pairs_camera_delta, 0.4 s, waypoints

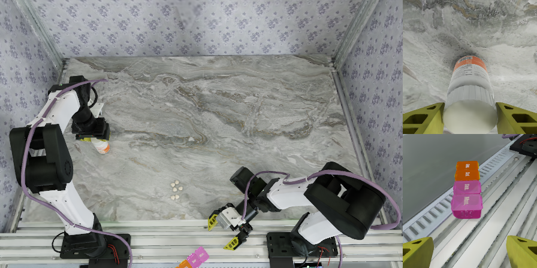R 52 300 886, -71 70 8, -62 -67 40, 62. L -348 15 1013, 2 50 87, 100 -1 -2, 40. Camera 963, -1 -50 -87

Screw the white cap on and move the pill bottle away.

R: grip=+1 | L: position x=-1 y=+3 z=-1 rotation rx=-0.6 ry=-1.3 rz=-1.1 grip=-40
